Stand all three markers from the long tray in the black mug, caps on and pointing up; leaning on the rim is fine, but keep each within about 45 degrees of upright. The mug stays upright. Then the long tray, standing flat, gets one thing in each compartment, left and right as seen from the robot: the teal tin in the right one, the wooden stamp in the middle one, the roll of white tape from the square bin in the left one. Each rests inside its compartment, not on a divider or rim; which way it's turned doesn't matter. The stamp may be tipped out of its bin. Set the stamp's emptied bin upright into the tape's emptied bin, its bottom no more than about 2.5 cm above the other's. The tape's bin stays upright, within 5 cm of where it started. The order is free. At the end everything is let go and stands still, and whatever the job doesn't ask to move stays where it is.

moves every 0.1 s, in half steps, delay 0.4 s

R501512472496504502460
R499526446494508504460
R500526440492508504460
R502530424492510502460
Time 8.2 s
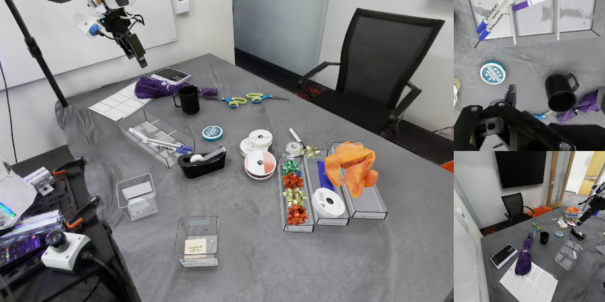C542 R429581449514597517435496576088e342472360

R500528416490510502468
R499530404488510502478
R499532398488512502487
R497532396488512502500
R495532396488514502500
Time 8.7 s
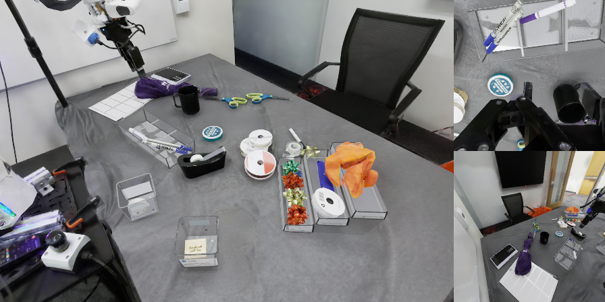C542 R429586441512598514438496579052e342472359

R494518424490510500500
R494518424490510500500
R496520422490510500500
R496526408488512502500
R498518426490510502500
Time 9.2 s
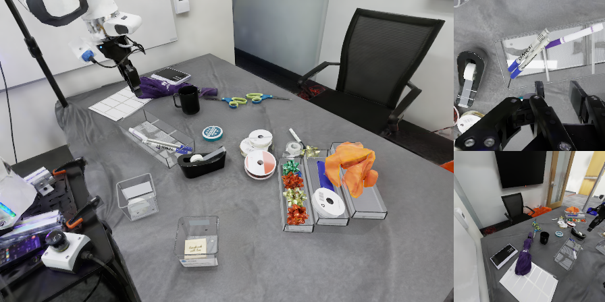C542 R429594425510599506444500583034e341473357

R498520424490512502500
R498522422490512502500
R496528408488512502500
R498520428490510500500
R498522426490510500500
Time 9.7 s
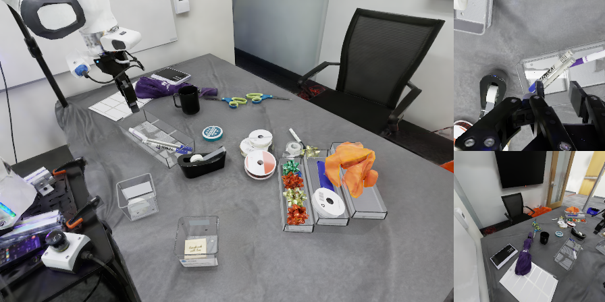C542 R429600412507600500448504585034e340473356

R500524424490512500500
R500530412490512500500
R502524432492510500500
R502528430492510500500
R504532428490510500500
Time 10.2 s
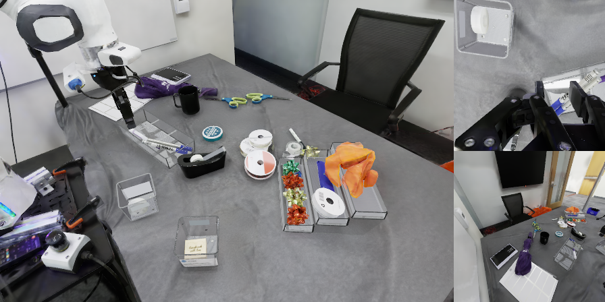C542 R428605399505600494453508588034e340473356

R504538416488512502500
R506532434490510502500
R506534432492510502500
R506538428490510502500
R506540422490512502500
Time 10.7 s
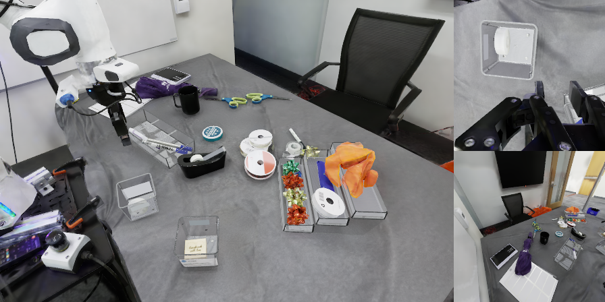C542 R428610386503599488458512590034e340473356

R506548426490512502500
R506550438492510500500
R507548450494508500500
R505538466496504500500
R507534478
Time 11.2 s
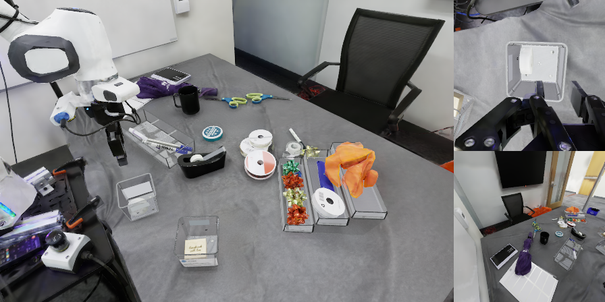C542 R428616373499598483463516592034e345473358

R508530486
R508530488
R508528488
R508526488
R510524488
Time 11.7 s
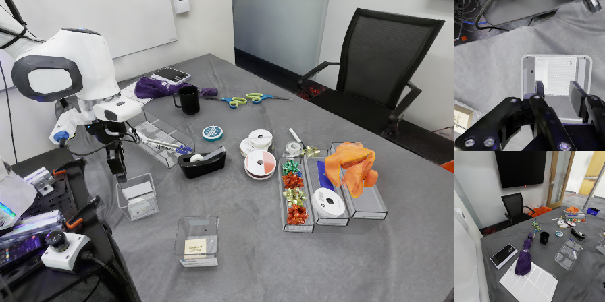C542 R427623365498598480466518592034e352473359

R510524488
R512520490
R512514490
R512508492
R512504492
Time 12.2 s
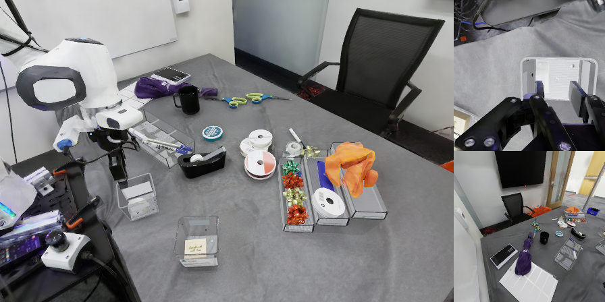C542 R427627364498598480465518592034e357474360

R512502494
R512502494
R510502494
R508502496
R504502498
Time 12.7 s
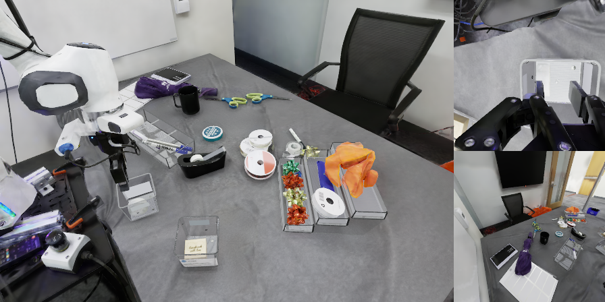C542 R427629364497598480466518592034e360474360

hold
hold
hold
hold
hold
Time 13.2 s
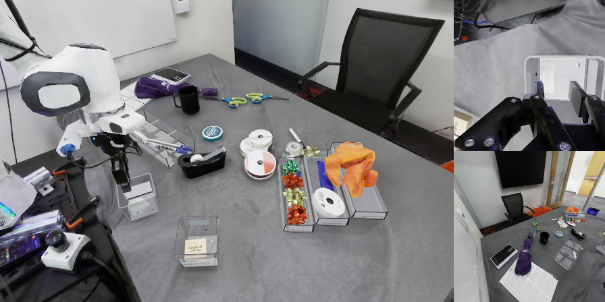C542 R429630363498598480466519592034e361474360

R504514500498496500500
R508528498498490500500
R508542498500488500500
R508550496500488502500
R508552494500492502500
R510548494
R510544494
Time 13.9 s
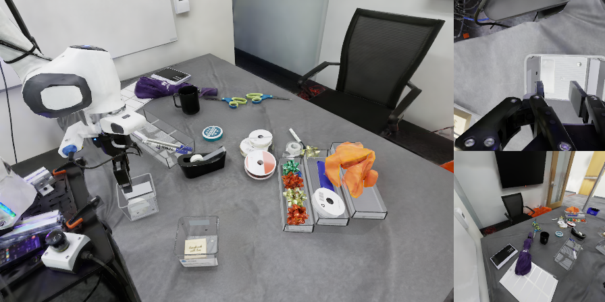C542 R429631363500598479464519591034e363475361

R510538494
R508530494
R506526496
R504522496
R502522498
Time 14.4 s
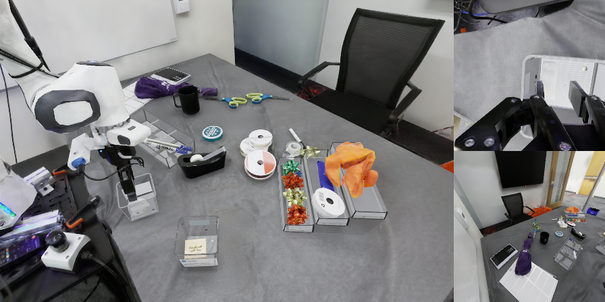C542 R430639362500598479460519589034e373478362

R502520498
R502516500
R504512500
R504506502
R504502502
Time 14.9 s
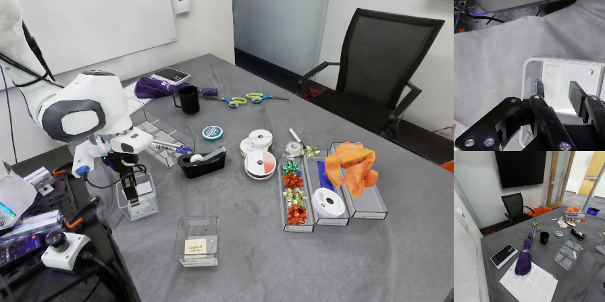C542 R430644361500598479460519589034e379480363

R504500502
R504500502
hold
hold
hold
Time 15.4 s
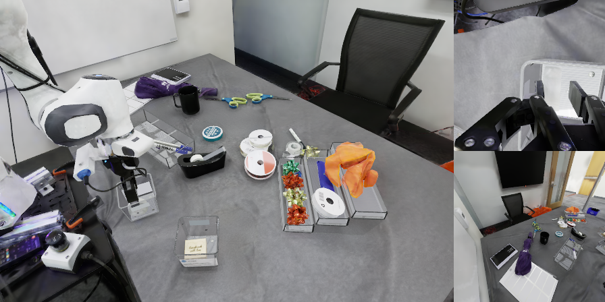C542 R430645361499598479460519590034e381482363

hold
hold
hold
hold
R498500500500500500466
R498500500500500500466
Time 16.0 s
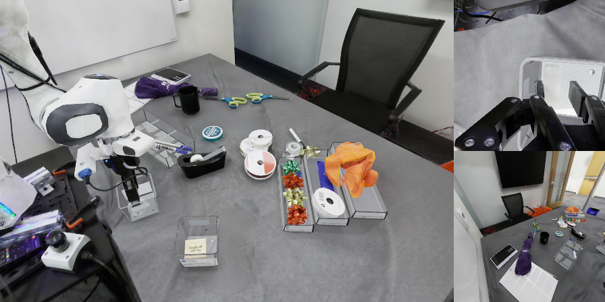C542 R431645361500598479460519589034e381482363

R498500500500500500469
R498500500500500500479
R498500500500500500481
R498500500500500500481
R498500500500500500481
hold
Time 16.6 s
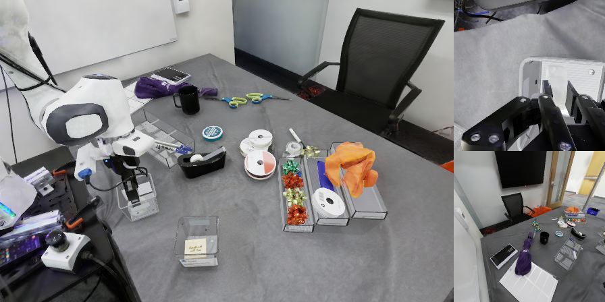C542 R431645361500598479460519589020e380481363

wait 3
R496472506
R492442510
R490412516
R484388516
R480368513500488504490
R474358511500478504490
R467364525502464506490
R461374541504454508490
R454408565506450508490
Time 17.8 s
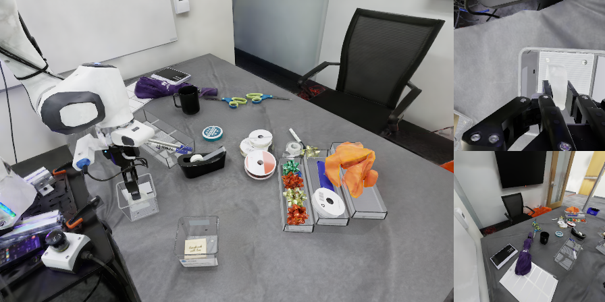C542 R432638364501598479461519590019e372478362

R452440583506452510490
R454466579504458510490
R454482581504460510490
R458490583504460510490
R460492583504462510490
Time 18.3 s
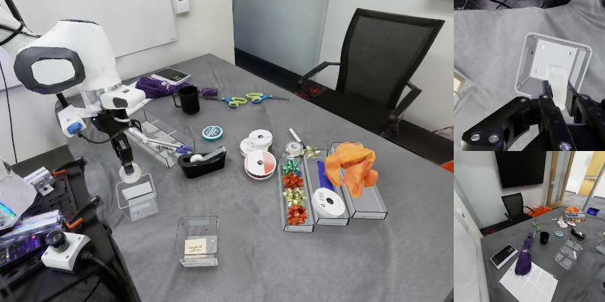C542 R431618371504598480442518579019e350473358

R462492587504462510490
R464494591504460510490
R466496589502462510490
R470498591502460510490
R473500595502460510490
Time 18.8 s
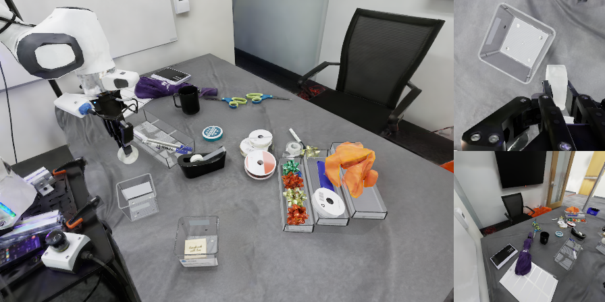C542 R425617387506598483424515563019e345472358

R475502593504462512490
R477502595504462512490
R477504599504460512490
R479504597502460510490
R477506599502460510490
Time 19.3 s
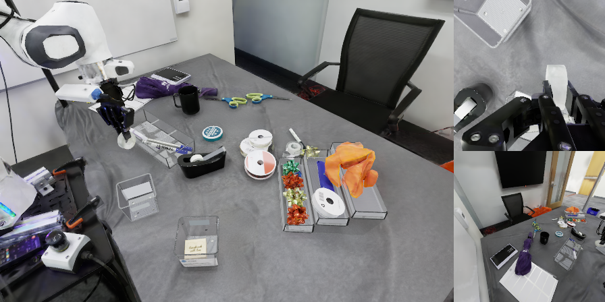C542 R420617403508599486411513544019e346473360

R475506601504460510490
R477506599504462510490
R477506601504462510490
R477506603504460510490
R477508601504460510490
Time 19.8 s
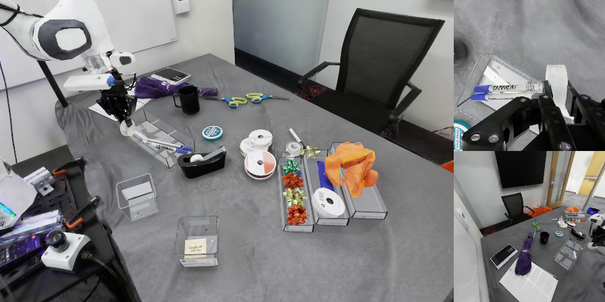C542 R416617420508599489403510523019e350473366

R475508605504460512490
R475508605504460512490
R477508603504462512490
R475514601504458512490
R475522601504454512490
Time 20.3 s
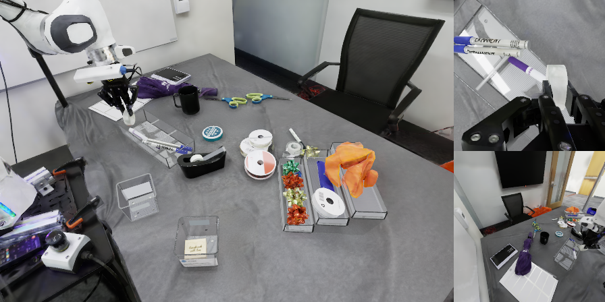C542 R411618436508599491400508500019e354474372

R480520583504462510490
R484538576504458512490
R486552570506454512490
R491570554506450512490
R493580540506452512490
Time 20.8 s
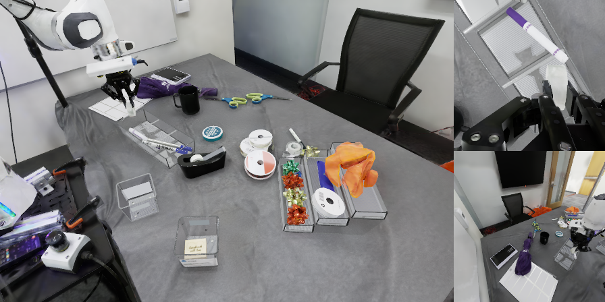C542 R408620451507600494402505478019e359476380

R497562526504464510490
R501554520504470508490
R506544516504472506490
R508528514504478504490
R506526512502480504490
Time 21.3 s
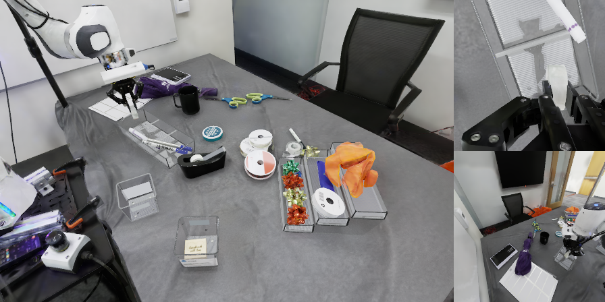C542 R405631461503600498412501452019e366482390

R506524512502484502490
R506522512504486502490
R506518510504488502490
R508516508502490502490
R508514506502492502490
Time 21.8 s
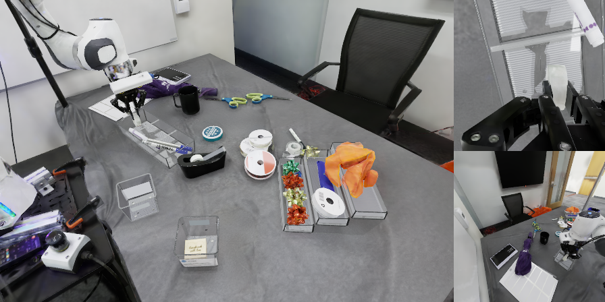C542 R405639462501600498419500442019e371486395

R508514508502492502490
R510510506502494502490
R510510506502494502490
R512510506502494500490
R512506508502494500490
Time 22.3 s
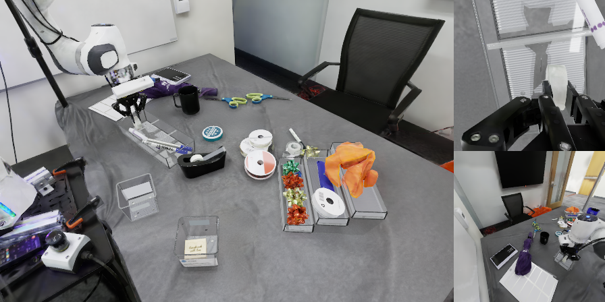C542 R404643462500600499421499439019e374488397

R510502508502494500490
R508498508502496500527
R508496508502496500527
R508496508502496500527
R508496508502496500518
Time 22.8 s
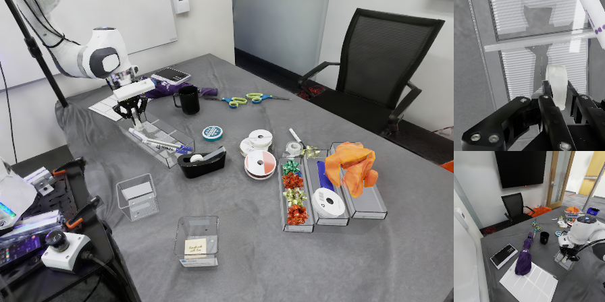C542 R404645462500600499421499439019e375489398

R508496506502496500509
R504498504
hold
hold
hold
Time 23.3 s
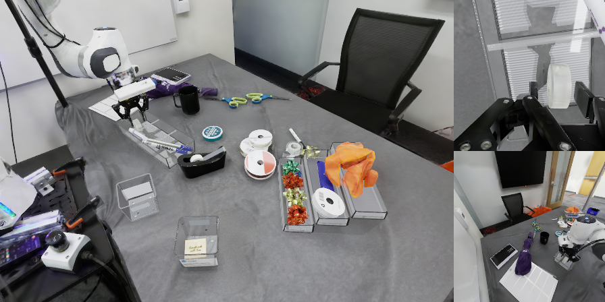C542 R405645463500600499421500438046e375490399

hold
hold
hold
hold
hold
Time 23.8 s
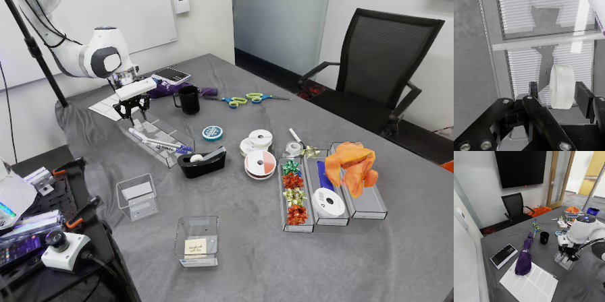C542 R406645463501600500422500437047e375490398

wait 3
R500468498500492502500
R498436498500482502500
R512402484500470502500
R525376465498460500500
R544390441496460500500
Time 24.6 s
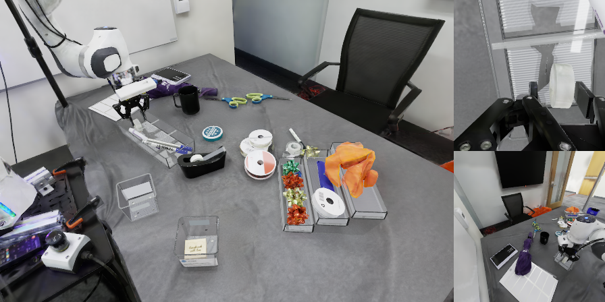C542 R405645463500600500423500437047e375489398

R552416419494462500500
R550446409494466500500
R551470407494468502500
R548480409496470504500
R548482413496472504500
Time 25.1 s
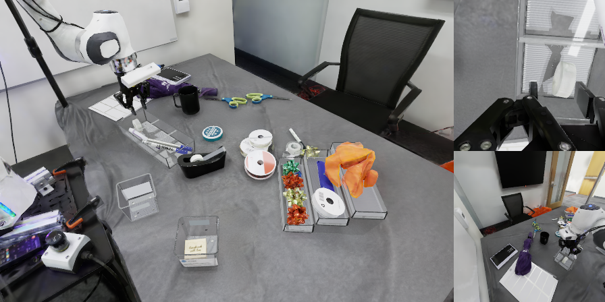C542 R411632463499600503436502423047e373484390

R550480413496472502500
R552478415496472502500
R550476415496472502500
R550476415496470502500
R552478415496470504500
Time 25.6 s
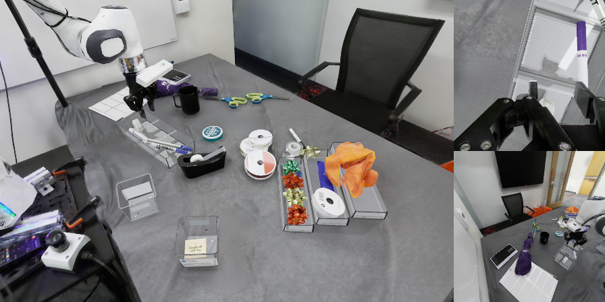C542 R424628449499600502453502412047e372481383

R550478419496472504500
R532480439496480504500
R525490451496478504500
R519498460496476504500
R517504464496476504500
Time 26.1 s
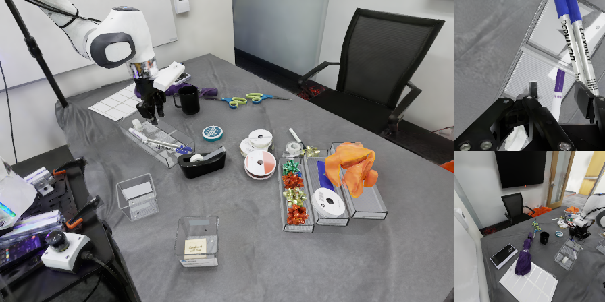C542 R436627436499600502470502405047e374481378

R517506466496480504500
R511514476496482504500
R506518484496486504500
R502522492496486504500
R502522494496488504500
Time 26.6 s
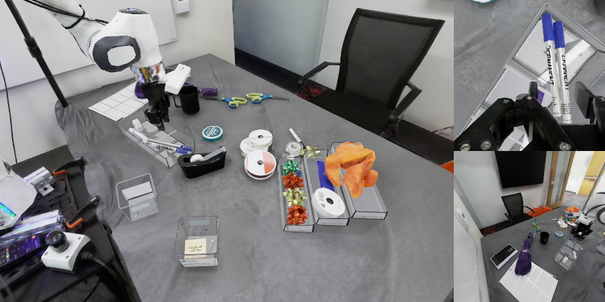C542 R442627428499600502484502401047e376481376

R504522494496488502500
R506522494498488500500
R508518494498490500500
R508514492498492498500
R508508492496494498500
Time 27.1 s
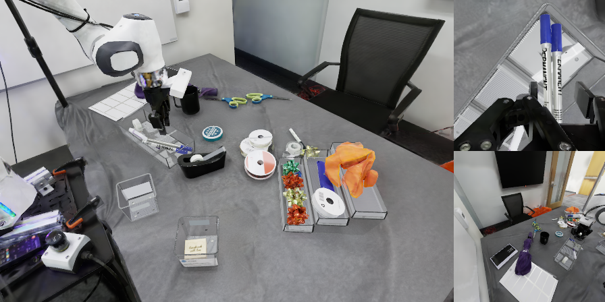C542 R443630426497600501492501400047e378482376

R508504492
R508502494
R506500494
R504500496
R502502498
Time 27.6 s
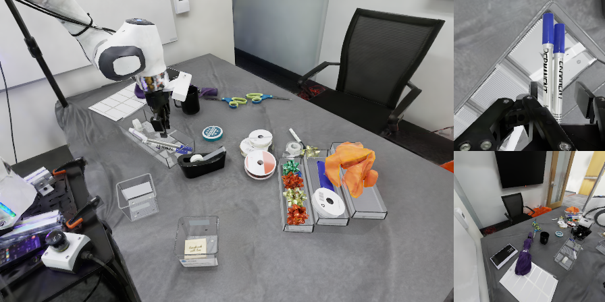C542 R443632426496600501496501400046e380483376

hold
hold
hold
hold
hold
